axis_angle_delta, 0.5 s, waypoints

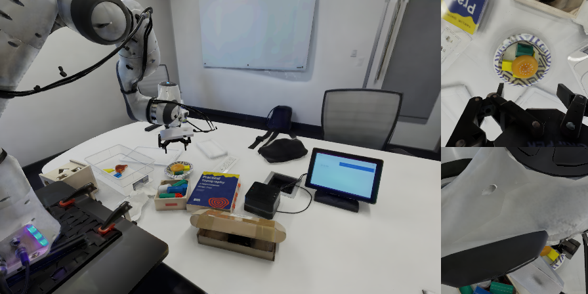R 603 41 146, 14 16 -98, -73 68 0, 88. Camera -65 -626 639, 76 46 -46, 51 -86 -3

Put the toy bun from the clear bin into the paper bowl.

done
